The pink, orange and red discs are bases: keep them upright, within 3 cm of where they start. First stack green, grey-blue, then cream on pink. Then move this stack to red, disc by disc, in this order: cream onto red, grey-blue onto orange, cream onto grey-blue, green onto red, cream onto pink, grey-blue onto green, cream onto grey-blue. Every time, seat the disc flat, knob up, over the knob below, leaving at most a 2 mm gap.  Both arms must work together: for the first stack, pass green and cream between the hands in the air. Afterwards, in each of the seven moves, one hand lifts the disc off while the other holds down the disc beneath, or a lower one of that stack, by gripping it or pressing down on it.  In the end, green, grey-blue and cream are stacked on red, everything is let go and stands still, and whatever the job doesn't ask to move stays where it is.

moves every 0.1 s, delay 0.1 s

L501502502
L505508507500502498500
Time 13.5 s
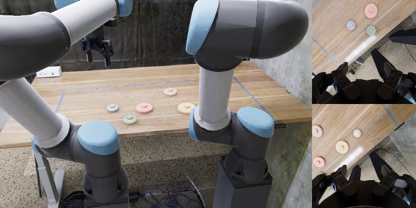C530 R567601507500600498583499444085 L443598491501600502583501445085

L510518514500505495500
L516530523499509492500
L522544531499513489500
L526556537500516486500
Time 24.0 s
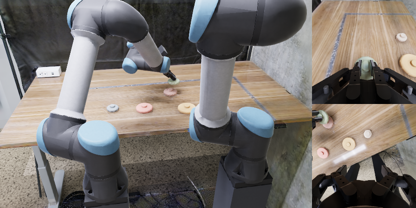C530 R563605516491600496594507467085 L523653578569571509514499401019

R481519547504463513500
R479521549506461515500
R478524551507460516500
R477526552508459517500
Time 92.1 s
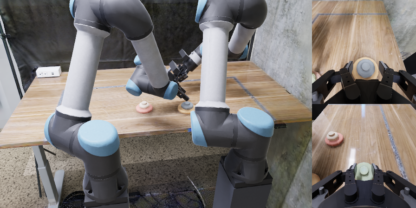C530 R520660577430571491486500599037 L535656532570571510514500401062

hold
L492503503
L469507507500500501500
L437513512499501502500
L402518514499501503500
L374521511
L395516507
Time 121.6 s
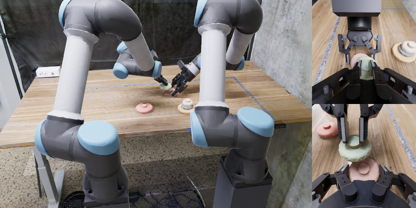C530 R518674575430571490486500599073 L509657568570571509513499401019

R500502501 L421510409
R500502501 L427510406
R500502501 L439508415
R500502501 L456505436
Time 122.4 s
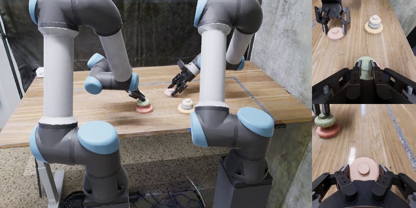C530 R518674575430571490486500599073 L482661536570571509513500401019

R500502501 L497499496
R500502501 L498499498
R500502501 L499499499
R500502501
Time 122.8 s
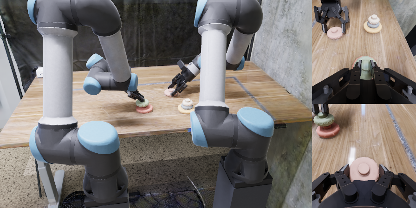C530 R518674575430571490486500599073 L481661535570571509514500401019

R500502501
R500502501
R500502501
R500502501 L504501501
R500502501 L507502502
R500502501 L509504502
R500502501 L509507502
R500502501 L507509501
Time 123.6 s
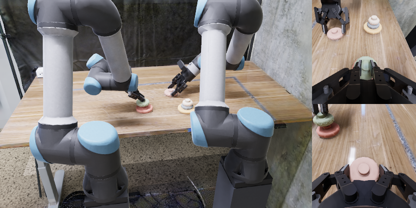C530 R518674575430571490486500599073 L482660535570571510514500401019

R500502501 L505510501
R500502501 L504511500
R500502501 L502511500
R500502501 L502511500
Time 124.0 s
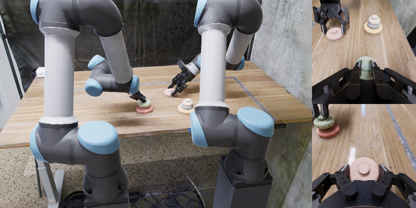C530 R518674575430571490486500599073 L483662535570571510514500401019

R500502501 L501511499
R500502501 L501510499
R500502501 L501508499
R500502501500500500512 L501506499500500500517
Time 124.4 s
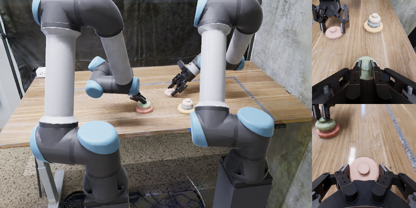C530 R518674575430571490486500599073 L483664535570571510514500401019

R500502501500500500512 L501504499500500500517
R501496501500500500512 L501500499499500500517
R501491501500500500512 L500497499499500500517
R502482501 L500491499499500500510
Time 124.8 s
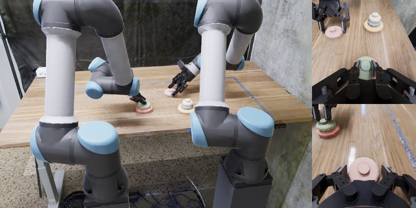C530 R518674575430571490486500599084 L484665535570571510514500401031

R503473501 L499485499
R506470502500500500487 L495481499
R508469503500500500487 L492478499
R507476503501500500487 L492482500
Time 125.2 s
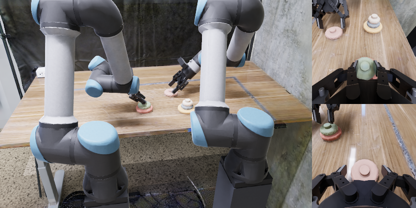C530 R518669575430571490486501599084 L483662535570571509514499401036

R505484503 L494486501
R503490503 L496491501
R502494503 L498494502
R501496503 L499495502
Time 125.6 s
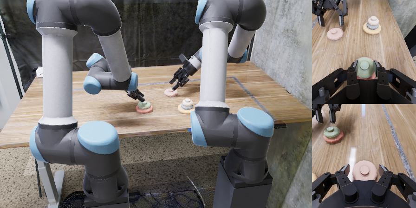C530 R520665575430571490486500599071 L482659534570571509514499401036

R501497503 L499496502
R500498502 L499496502
R500499502 L499497502
L499499501
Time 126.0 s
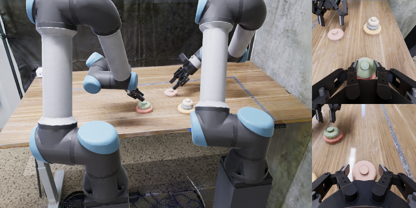C530 R520665576430571490486500599071 L482659535570571509514499401036

hold
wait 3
R509499492
R532497471
R558495441499500499500
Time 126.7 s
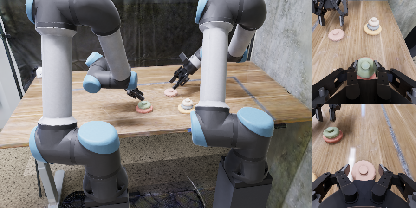C530 R521664576430571491486499599071 L481658535570571510514500401036

R579493409
R567495419
R565496402
R554498400500500501500
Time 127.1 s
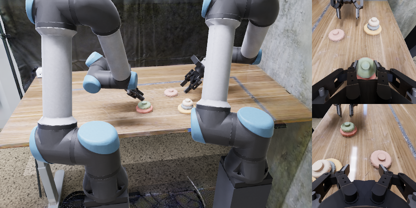C530 R536663560431571491487500599071 L481658535570571510514500401036

R542500410
R528500432
R516501456
R507501475
